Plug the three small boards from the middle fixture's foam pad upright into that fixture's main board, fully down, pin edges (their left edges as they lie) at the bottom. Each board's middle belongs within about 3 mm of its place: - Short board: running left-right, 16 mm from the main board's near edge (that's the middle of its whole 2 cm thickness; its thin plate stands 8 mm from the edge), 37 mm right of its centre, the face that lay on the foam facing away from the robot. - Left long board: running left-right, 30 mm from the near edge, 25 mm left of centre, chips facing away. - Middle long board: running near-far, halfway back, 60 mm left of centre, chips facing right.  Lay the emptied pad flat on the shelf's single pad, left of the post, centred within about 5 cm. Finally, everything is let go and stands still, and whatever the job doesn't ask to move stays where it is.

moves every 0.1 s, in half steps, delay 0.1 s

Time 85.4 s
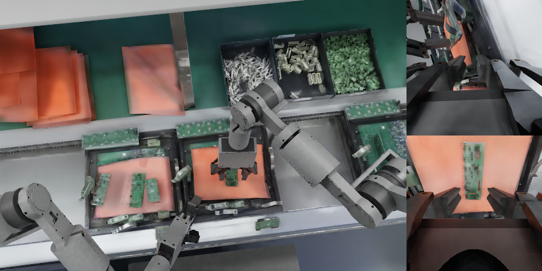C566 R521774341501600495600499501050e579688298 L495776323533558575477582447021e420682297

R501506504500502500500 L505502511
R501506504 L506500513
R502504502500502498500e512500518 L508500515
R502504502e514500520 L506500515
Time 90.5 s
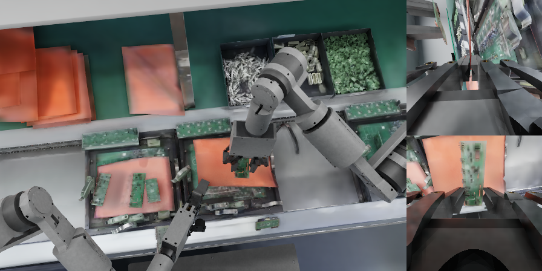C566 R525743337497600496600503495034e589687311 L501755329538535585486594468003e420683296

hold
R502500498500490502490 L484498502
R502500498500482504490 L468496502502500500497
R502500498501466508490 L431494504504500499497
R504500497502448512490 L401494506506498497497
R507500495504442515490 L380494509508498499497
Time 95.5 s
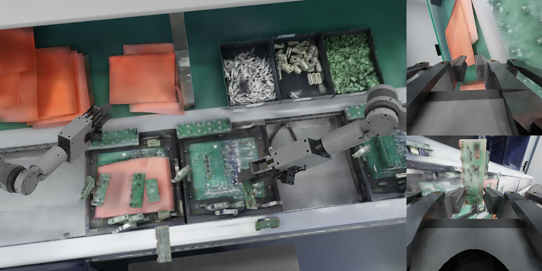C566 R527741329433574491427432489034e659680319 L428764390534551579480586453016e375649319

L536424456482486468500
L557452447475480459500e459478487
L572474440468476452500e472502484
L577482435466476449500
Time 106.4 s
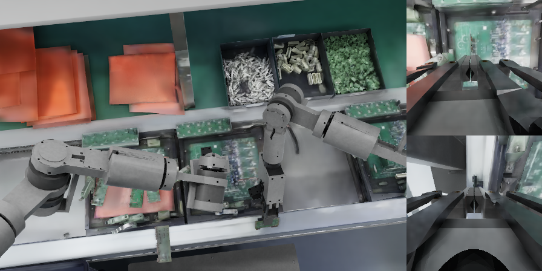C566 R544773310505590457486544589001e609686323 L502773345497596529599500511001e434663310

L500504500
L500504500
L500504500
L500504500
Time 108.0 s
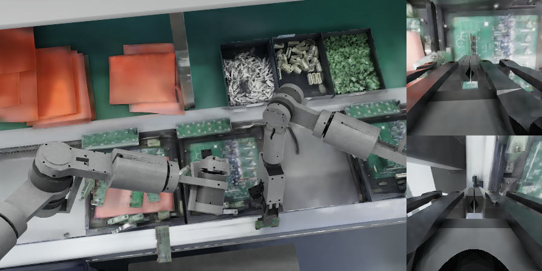C566 R544773310505590457486544589001e609686323 L502776345497596529599500512001e436663310

L500500500
hold
hold
hold
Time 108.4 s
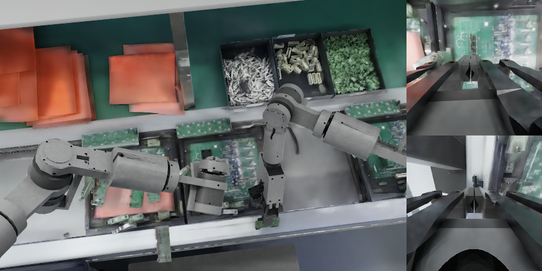C566 R544773310505590457486544589001e609686323 L502776345497595530599500512001e436662310

L500502498500500500514
L502502498500500500510
L502500498500500500508
L500500500
hold
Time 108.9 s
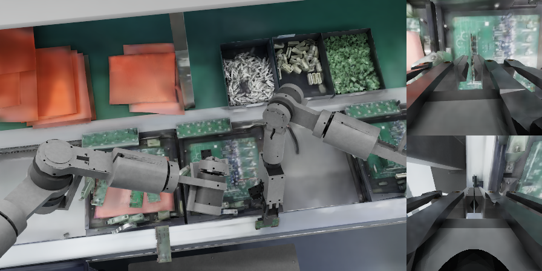C566 R544773310505590457486544589001e609686323 L502776345497595530599500512010e436662310

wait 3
R500494500 L500484500
R500488502 L500468500
R500474502 L497448492498500500537
R500462504 L492432485498500500537
R495456511504500500499 L477450457494500499527
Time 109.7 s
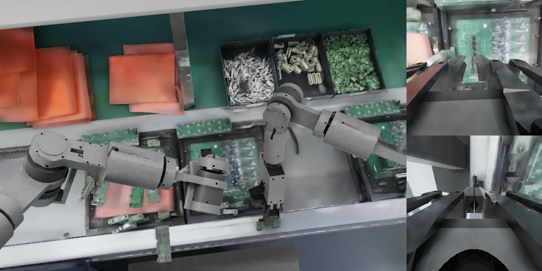C566 R544770309505590456486544589001e610686323 L502768343497596529599500511029e433660313

R490452517508500501499 L465474427490500499509
R480466528518502502499 L453486408488500499500
R471482539528502503499 L446490397488500499500
R466492544534500502499 L447490395486500500500e443536487
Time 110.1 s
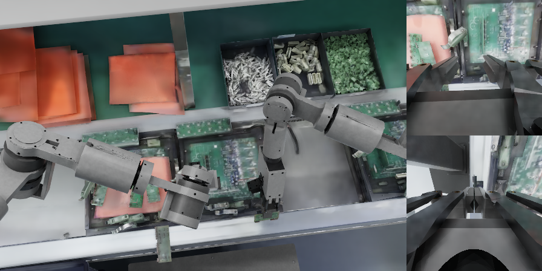C566 R540762315503595468487533594001e609684326 L492761324498598520599499511046e422660316

R462494548538502503499 L447488393486500500500e444542481
R463496542534502504499 L447492393486500498500
R467498538530500504499 L448496395486500498500
R478516528522500503499 L457526410486500498500
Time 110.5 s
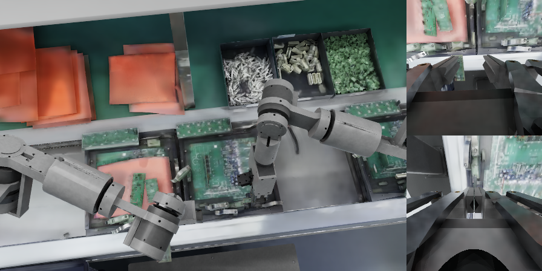C566 R534761324502600490488510599001e607683326 L483759303499599511599500511046e412667313

R486534518514500502499 L465554425486500498500
R493536509506500501499e497518475 L474564448488500499500e467548458
R498532502e499518476 L484566468490500499500e475544459
R502524498 L489550476494498501500
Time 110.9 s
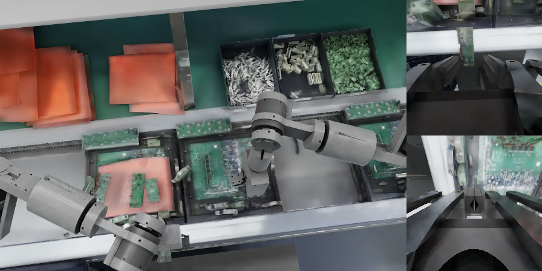C566 R530767328500600500487500599001e605684324 L476772289500600501599499511046e404675306

R500514498 L494530485
R500506498 L499514494
hold
hold
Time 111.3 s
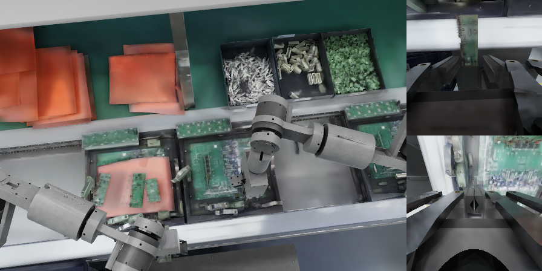C566 R530769328499600500488500599001e605686323 L475775288500600500599500512046e402677304

hold
R498508504 L500512496498502500500
R493514507500502498499 L499526492
R496508503 L499526496
L500524498
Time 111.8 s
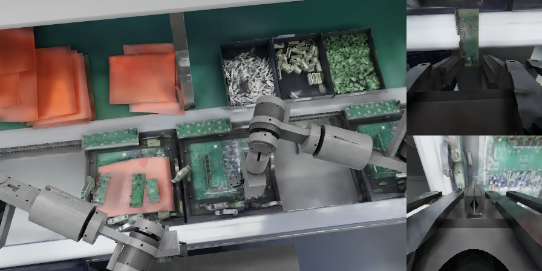C566 R529771328500600500489500599001e604686322 L474779287500600499599500512046e402678303

L500514500500500498477
L500504500500500498477
L500500500500500500484
L500500500500500500491
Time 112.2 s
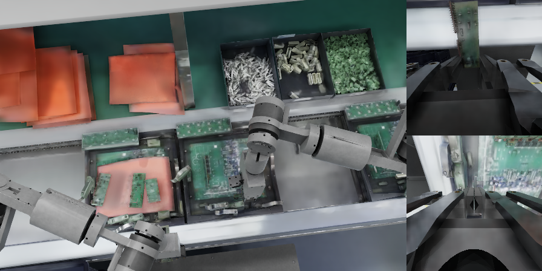C566 R529771328500600500489500599001e604686322 L475781286501600499599499511033e402679302

L500500500500500500491
L500500500500500500491
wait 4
R500498504
R499496506
R500498502
hold
hold
hold
R500500502
R498502504
hold
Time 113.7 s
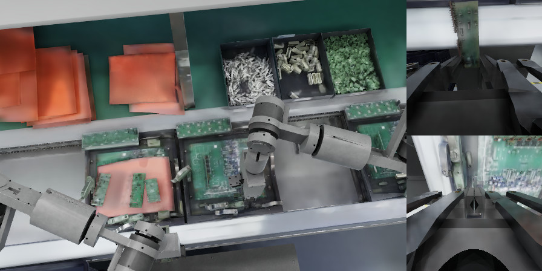C566 R529771328501600500489500599001e603686322 L475781286501600499599499511033e402679302

R500502500
R500504500
R500506500
R500504500
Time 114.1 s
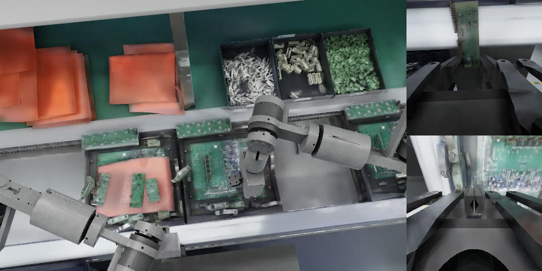C566 R529772329500600500489500599001e603686322 L475781286501600499599499511033e402679302

R500504500
R500506500
R500506500
R500504500
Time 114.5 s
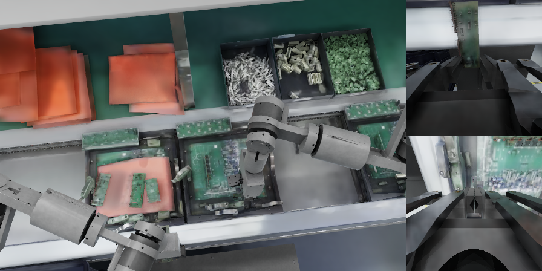C566 R529772329500600500489500599001e603686322 L475781286501600499599499511033e402679302

R498504500
R500504502
R500504502e501508490
R500504500e501508490
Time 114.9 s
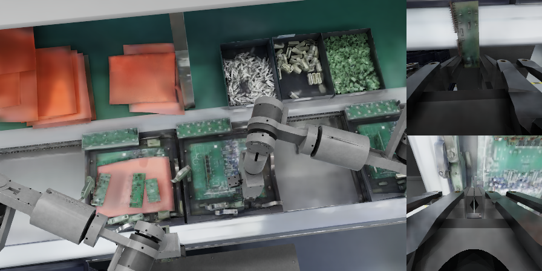C566 R529773329501600500488500599001e603686321 L475781286501600499599499511033e402679302

R500506500
R500506500
R500504500
R500504502
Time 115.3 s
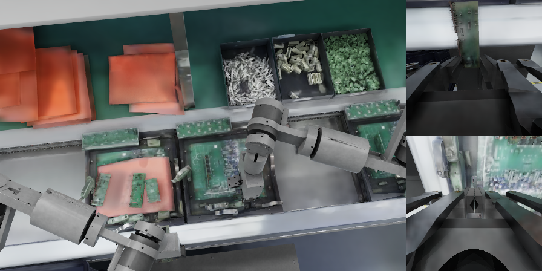C566 R529774329501600500488500599001e603687320 L475781286501600499599499511033e402679302

R498506502
R500506502
R500504500
R500504500
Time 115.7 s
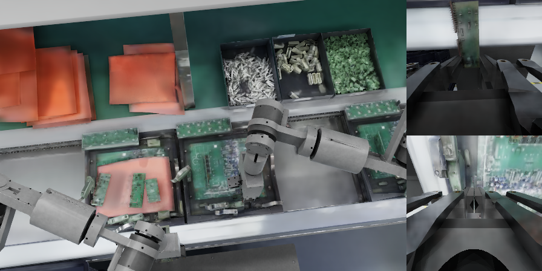C566 R529775329500600500488500599001e603687320 L475781286501600499599499511033e402679302

R500504502
R500500500
R500500500
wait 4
R500502500
hold
R500502500
R500504500
R500500500
R500500500
R500500500
R500498500
hold
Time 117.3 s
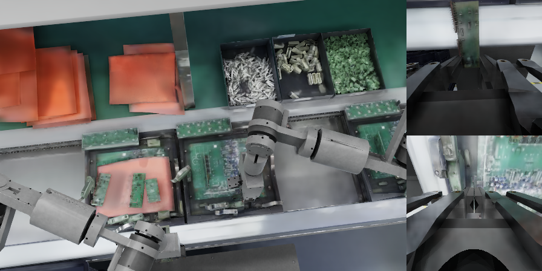C566 R529775329500600500488500599001e603687320 L475781286501600499599499511033e402679302

R500500500500500500514 L500482500
R500500500500500500511 L500466500
R500500500500500500509 L502436502
L505408507498502498490
R500484500 L527416526494514481490
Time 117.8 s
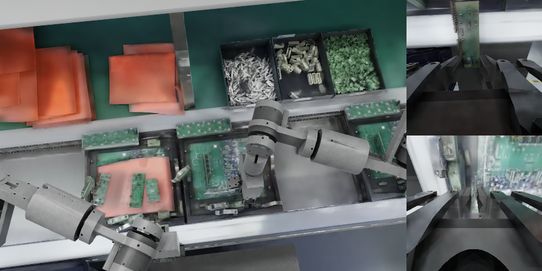C566 R529775329500600500488500599010e603687320 L475771286501600498599499510033e401676304

R500468500 L545434544490524469490e435472518
R498440500501492504505 L550452553489526462490e427480507
R496416498501486510505 L552468551489524460490
R491424495505468523500 L550472553491524459490
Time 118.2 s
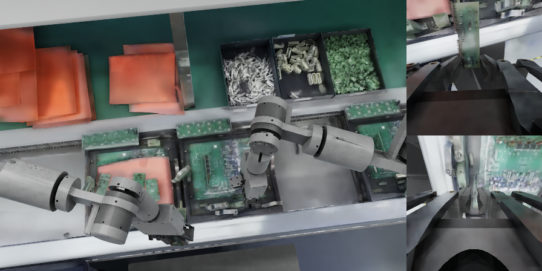C566 R529767327499600500485500599012e606686322 L485757294524596489597475493033e390670309

R485442492512450534500 L554470553493524457490
R487450492516448536500 L552470553495522457490
R491450493518450536500 L556468553495520457490
R487448490524452535500 L547472544496516463490
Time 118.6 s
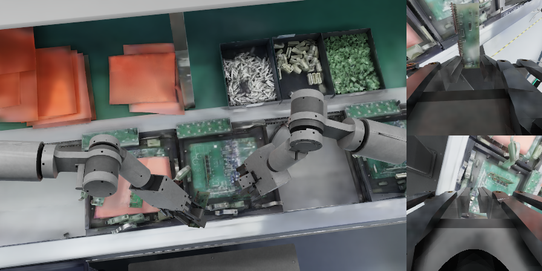C566 R525752327472596504453482586014e622684326 L497752305551583477580445476032e380666309

R487450490526454533500 L538478539498514468490e504520486
R487450490530454534500 L525486523497508477490e508522485
R489450493534456532500 L517492512498502488490
R489454491533460530500e581490478 L507496505
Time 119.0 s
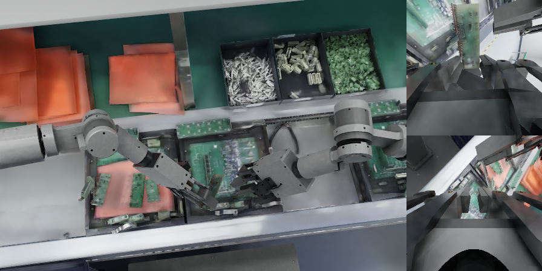C566 R521739323443581509433447552014e643682325 L504747314565570471563429470032e380668308

R489458493531466528500e572494473
R476492497522480519500
R459522503513490510500
R464524502507494505500
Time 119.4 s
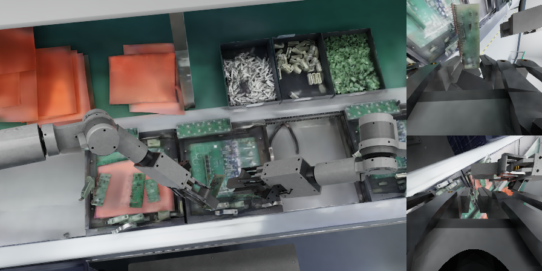C566 R517736323430571511435431530014e653681321 L504747314565570472563429470032e380668308

R478520501e482522480
R490510501e490516483
R498504498
hold
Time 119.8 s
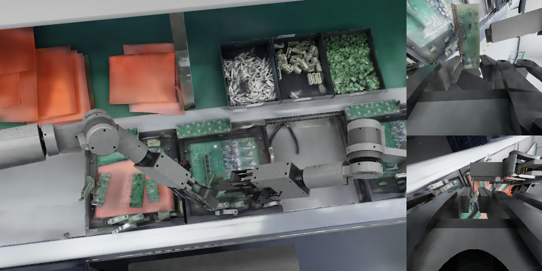C566 R513740322429570511435429527014e650684319 L504747314565570472563429470032e380668308

hold
R492510501500502498500
R485522504502502496500
R482522502
R481518504
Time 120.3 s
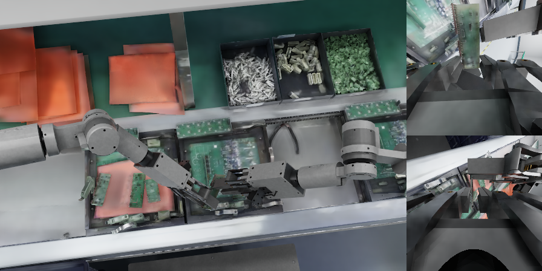C566 R510742324430570513434430528014e647686318 L504747314565570472563429470032e380668308

R490510501500500500486e492512485
R498502500500500500486e500510486
R500500500498500500493
hold
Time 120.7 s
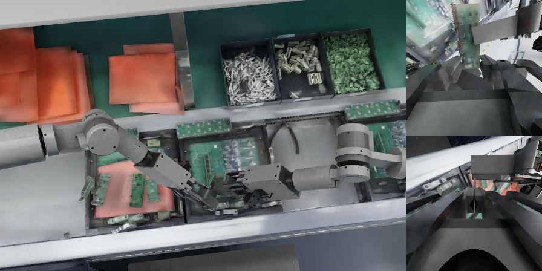C566 R509745323430571512434430528001e646687316 L504747314565570471563429470032e380668308

hold
hold
hold
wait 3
L500500500500500500516
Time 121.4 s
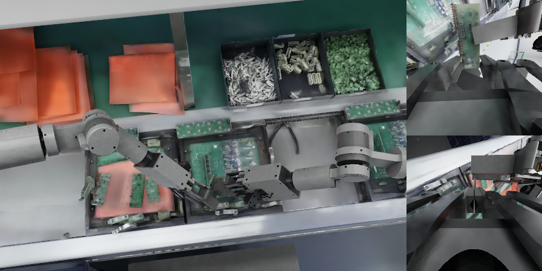C566 R509745323430571512434430528001e646687316 L504747314565570471563429470032e380668308

L500500500500500500516
L500500500500500500513
hold
hold
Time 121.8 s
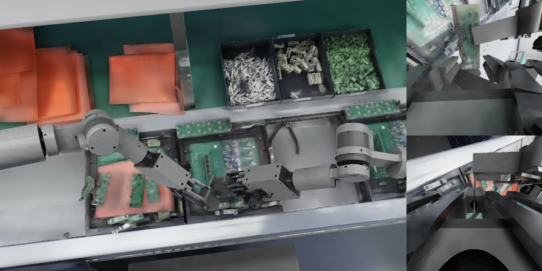C566 R509745323430571512434430528001e646687316 L504747314565570471563429470046e380668308

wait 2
L491490505
L483480508
R509510495 L458460515
R519520492e521508474 L435444524
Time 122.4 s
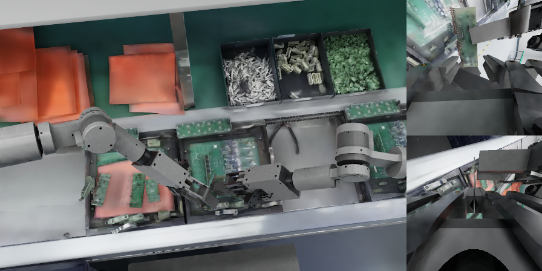C566 R509744323430570512434430528001e646688316 L502744314566570471563428470046e377666308

R519522494490510497499e507512475 L417444522
R520526498479520489499 L403448516
R511520509470528482499 L411460515
R504512517464536479499 L428468511e449486476
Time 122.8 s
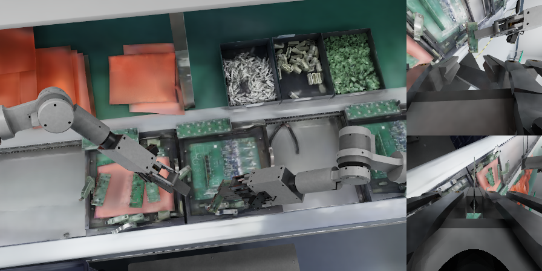C566 R514751323438578510434441547001e643690313 L482731320566570472563428470046e362659306

R500508516463540477499 L453478506e468496480
R500508516465542475499 L473488503
R498508516469544474499 L486494502
R500510516469546474499 L496498500
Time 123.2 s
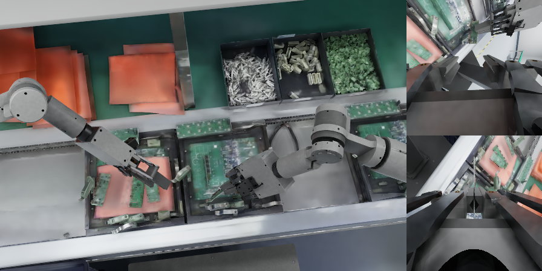C566 R515753327454589506445466576001e628691315 L475728321566570471563428470046e356657303

R498508516471548474499
R500508516475548473499
R500520516481544473499
R498532514483542474499
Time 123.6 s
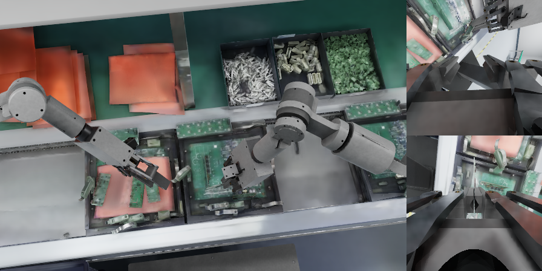C566 R515756331474597500474493596001e610690317 L475727320566570471563428470046e356657303

R497550508490524485499
R498564502499506496499
R500550500
R500530498
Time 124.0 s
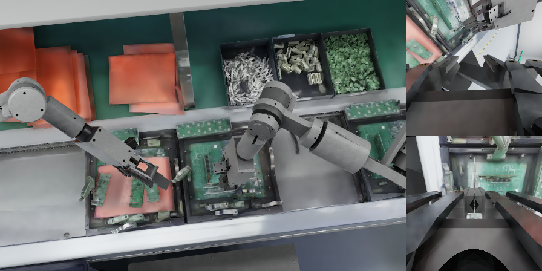C566 R515765333483599498489500599001e601689316 L475727320566570471563428470046e356657303

R500514500
hold
hold
hold
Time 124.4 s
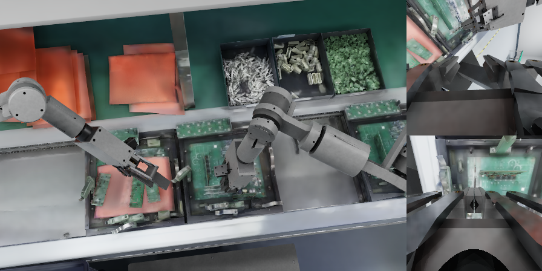C566 R515769333483599498489500599001e601690314 L475727320566570471563428470046e356657303

R500502498
R502504498
R502504500
R500504498
R500506498
R500506500
R500504500
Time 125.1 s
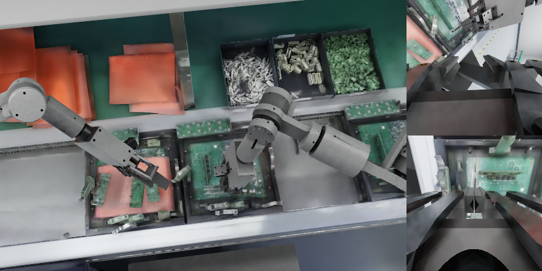C566 R515769334483599499489500599001e601690314 L475727320566570471563428470046e356657303

R500504498
R500506498
R500506498
hold
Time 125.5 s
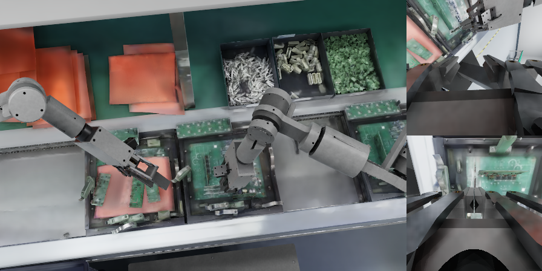C566 R515770333483599499489500599001e601690314 L475727320566570471563428470046e356657303

R500502500
R502504500
R500506500
R500506500
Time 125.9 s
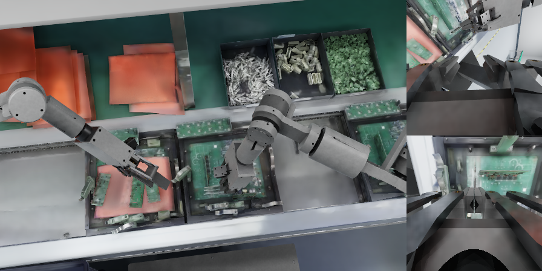C566 R515771333483599499489500599001e601690314 L475727320566570471563428470046e356657303

R500504500
R500504500
R500506500
R500506500
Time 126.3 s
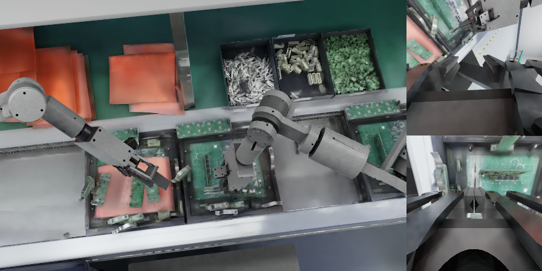C566 R514772333483599498488500599001e601690313 L475727320566570471563428470046e356657303

R502506500
R500500500
R500500500
hold
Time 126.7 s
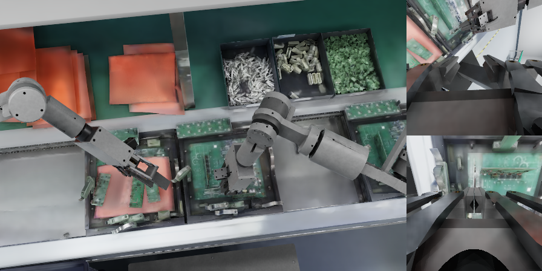C566 R515773333484599498488500599001e601691313 L475727320566570471563428470046e356657303

hold
R500502500
R500504500
R500506500
R500506500
R500504500
